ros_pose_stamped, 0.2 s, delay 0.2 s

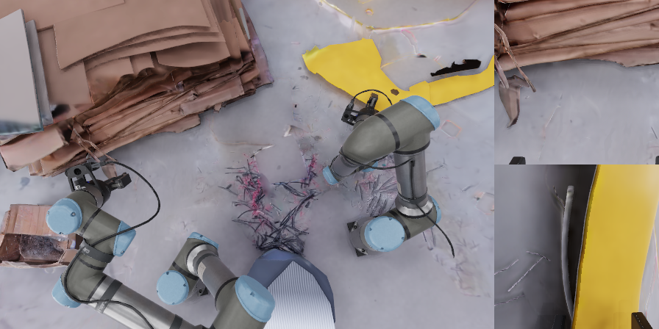R 547 -568 42, 69 -51 -51, 41 -31 86, 50. L 375 436 428, 51 1 -86, 1 -100 -1, 88. Camera 46 -30 1387, 26 4 -96, -24 -97 -10
right_pose: {position: {x: 0.5468, y: -0.5683, z: 0.0419}, orientation: {x: 0.778, y: 0.389, z: 0.220, w: 0.441}}
right_gripper: {position: 0.0500}
left_pose: {position: {x: 0.3745, y: 0.4365, z: 0.4284}, orientation: {x: -0.965, y: -0.002, z: -0.264, w: 0.003}}
left_gripper: {position: 0.0876}

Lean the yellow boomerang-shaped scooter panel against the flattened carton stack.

right_pose: {position: {x: 0.5479, y: -0.5699, z: 0.0451}, orientation: {x: 0.778, y: 0.390, z: 0.219, w: 0.441}}
right_gripper: {position: 0.0504}
